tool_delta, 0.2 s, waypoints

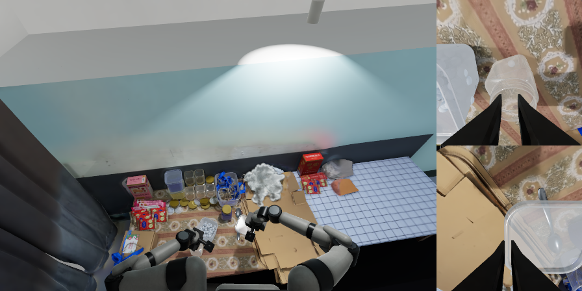R 163 1146 464, 0 100 -2, -89 1 45, 7. L -154 1202 402, 0 100 1, -45 1 -89, 20. Camera 1283, -2 73 68, 100 3 0

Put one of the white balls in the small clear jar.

R500500500500500500493 L502502500500501500499
